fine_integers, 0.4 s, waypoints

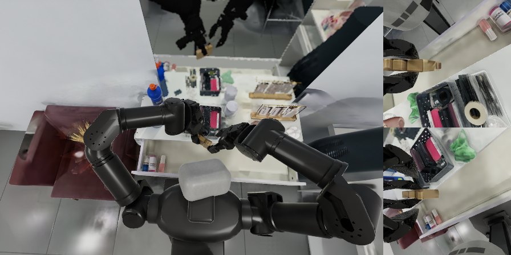R 298 -57 208, 13 41 -90, -85 51 11, 71. L 321 0 148, -27 -25 -93, 86 -51 -11, 24. Camera 58 32 1018, 36 2 -93, 6 -100 0
29794,-5671,20794,-13485,24414,4399,7107,32091,6,14838,25987,15186,-5571,2421

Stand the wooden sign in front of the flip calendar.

30668,-2397,15100,-13484,24411,4398,5820,32072,20,14844,25974,15203,-5568,0
